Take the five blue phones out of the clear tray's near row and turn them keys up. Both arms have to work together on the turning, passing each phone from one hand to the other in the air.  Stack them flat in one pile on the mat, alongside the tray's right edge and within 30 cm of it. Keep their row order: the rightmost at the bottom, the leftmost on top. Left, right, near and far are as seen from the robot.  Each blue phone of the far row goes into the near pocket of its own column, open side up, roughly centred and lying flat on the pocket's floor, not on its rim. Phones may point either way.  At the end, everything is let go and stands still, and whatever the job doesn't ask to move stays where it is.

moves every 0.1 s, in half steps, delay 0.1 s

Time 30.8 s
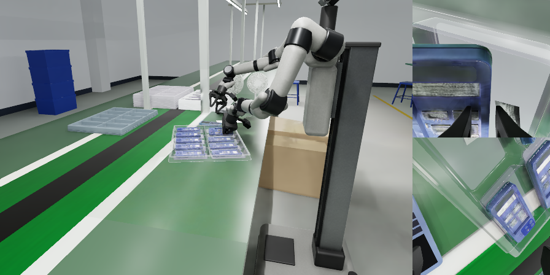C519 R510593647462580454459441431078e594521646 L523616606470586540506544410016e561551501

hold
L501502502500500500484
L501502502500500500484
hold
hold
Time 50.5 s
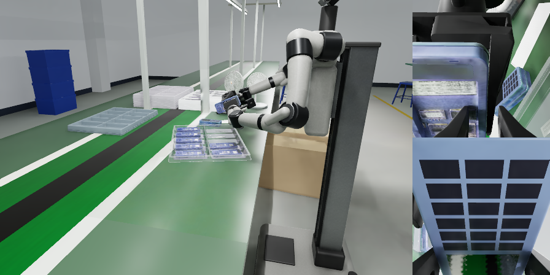C519 R523578607450513415459409511055e617538649 L533581604501511599541591490020e575559484

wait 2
R505500522506498499490 L497500481495500503500
R512500544513498500490 L492500464488500504500
R510502561527498499490 L488508452474502507500
R504504566537496496490 L484514449463502511500
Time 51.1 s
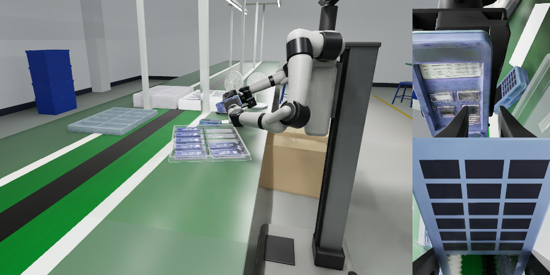C519 R525579612451520415459409503055e617535650 L533581599501518598539590483020e574556480

R496504564541494496490 L488510452462502514500
R488502563541494496490 L495514453461502512500
R485502560539494497490 L500522453460502510500e499466464
R482504560539494497490e483486502 L502522453461504512500e501470468
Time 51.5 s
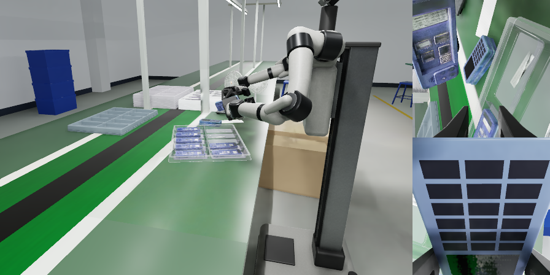C519 R524580624456545422457413475055e615528652 L531583591500544590531586458020e572547471

R477504558539496497490e478494498 L495520453462502514500
R472506549538494498490 L496526450459502513500
R470508546536492499490 L495520453461502512500
R466506547538494498490 L500522453461504512500
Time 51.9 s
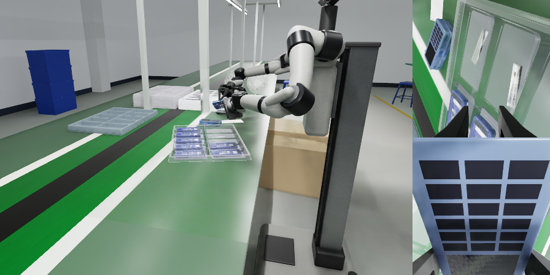C519 R520583636461566436457425449055e611526652 L531587582497565576524574437020e571541466

R466504546538496498490 L497524452460504515500
R465506544538494498490 L498524454460502515500
R465512544536494499490 L499522455461502512500
R463512540536494499490 L498522454461502512500
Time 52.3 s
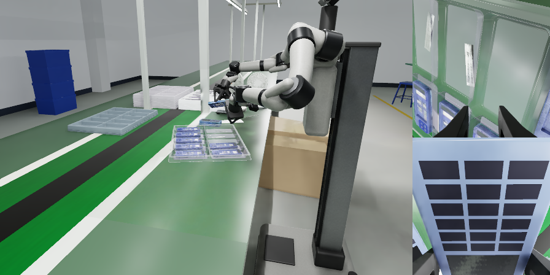C519 R513585646464582456458444429055e604525650 L531592573492583555517556419020e570536464

R465514537535494497490 L493522454462502514500
R464516535537494496490 L497522456462502514500
R463520533537494496490 L495524457461502512500
R462522531536494499490 L494524460463504511500
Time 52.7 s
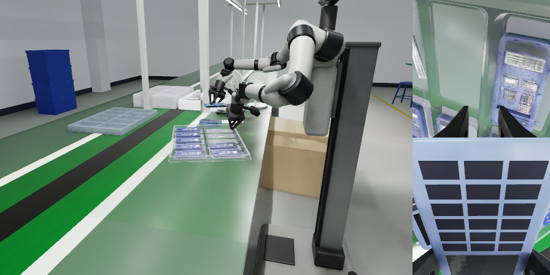C519 R507590655469593480460468414055e596525646 L530597564485594531511532406020e568534465

R467530522534494500490e469494480 L491526466464502513500
R472538520533494498490e473496483 L490532469462502514500
R484524509520496499490 L496520484479502507500
R488522502516498500490 L491518496485502506500
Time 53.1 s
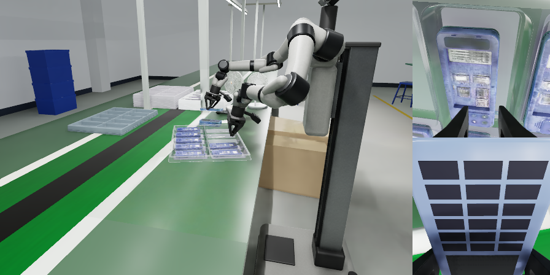C519 R503597659471596499464488408055e591525643 L529603558479597510508512401020e567535468

R493528504520498499490 L487522498481502508500
R496534502520496499490 L495526498480502506500
R497526495511498499490 L498514501488502504500
R498520496 L494510501e489492508
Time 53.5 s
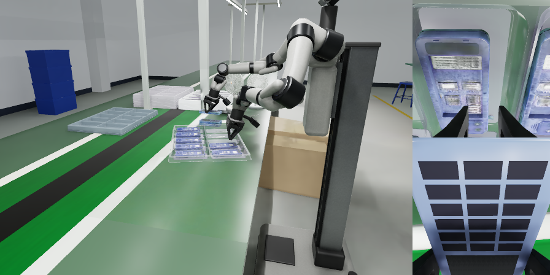C519 R502601661471595509465499406055e591527642 L528607558475597500508502400020e565537471

R496516497 L495512498e489490506
R497518495 L493512499
R500518496 L493508504
R501518497 L495508503
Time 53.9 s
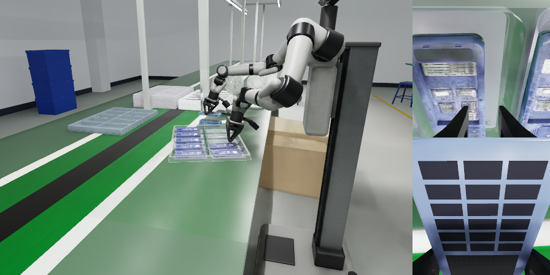C519 R501603661470595511465500406055e590528641 L527609557475597498507500400020e564537472

R501518497 L495510503
R502518495 L495510503
R503518496 L495508503
R500514496 L496504502
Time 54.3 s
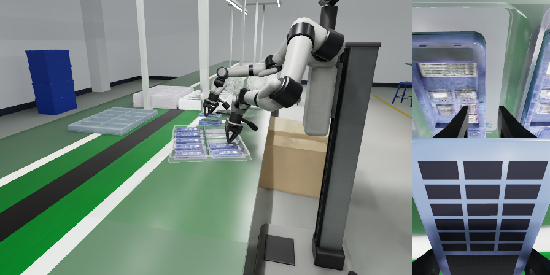C519 R501605661470595511465500406055e590529640 L526611557475597498508500400020e564537473

R501508497
R500504496
R500502496
hold
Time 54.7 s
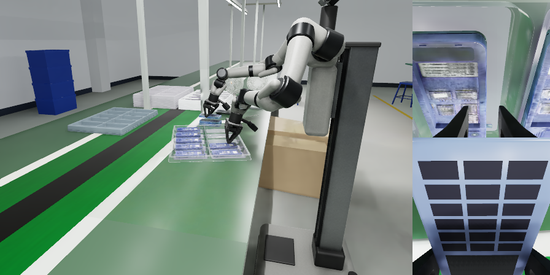C519 R502606661471595511465500406055e589529640 L526611557475597498508500400020e564537473

R502504499
hold
hold
R499508498 L500510500
R499514498 L500518500501498502500
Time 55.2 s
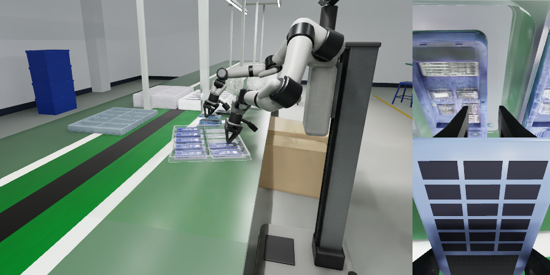C519 R501606661470595511465500406055e589529640 L525611557474597498507500400020e564538473

R501516497498498501490 L500520500
R501510497 L504512503
R503510501 L501510502
R501510502 L499510503
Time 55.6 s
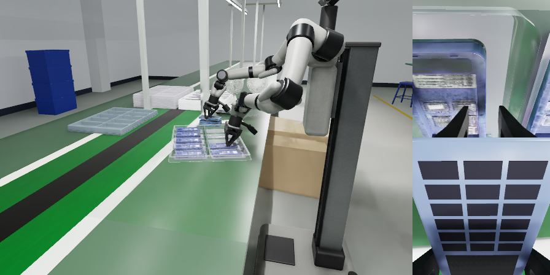C519 R501609660470595510465499406055e589530639 L525614557473596499508501400020e565539474

R502512499 L498512501
R501512497 L498512501
R499510498 L498508501
R501506497e496488500 L501504502
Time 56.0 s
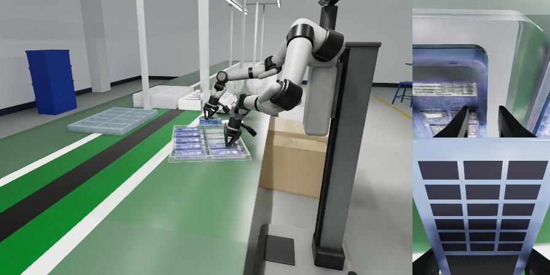C519 R502611661470595510465499406055e588530639 L525616557474596498508501400020e565540474

Re496488502
hold
R501500506
R501500506
